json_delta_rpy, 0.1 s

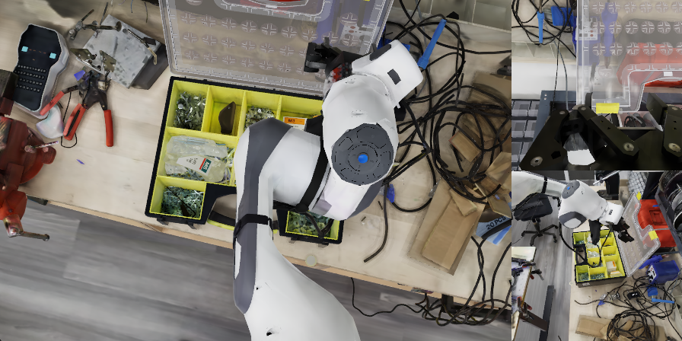R 765 27 418, 70 7 -71, -8 100 1, 72. Camera 359 89 1247, 20 5 -98, 23 -97 0

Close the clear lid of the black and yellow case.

{"arm": {"position": {"x": 10.5, "y": 1.4, "z": -5.1}}}
